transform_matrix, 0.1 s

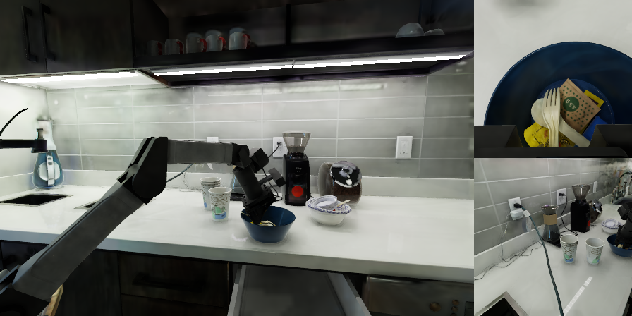R 551 76 36, 49 -9 -87, -44 -88 -15, 25. Camera 176 -414 315, 52 85 -11, 85 -53 -1
matrix: 0.753 -0.445 0.486 0.551 -0.461 -0.883 -0.094 0.076 0.471 -0.153 -0.869 0.036; gripper: 0.025

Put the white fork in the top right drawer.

matrix: 0.753 -0.443 0.487 0.551 -0.459 -0.884 -0.094 0.076 0.471 -0.153 -0.869 0.036; gripper: 0.021
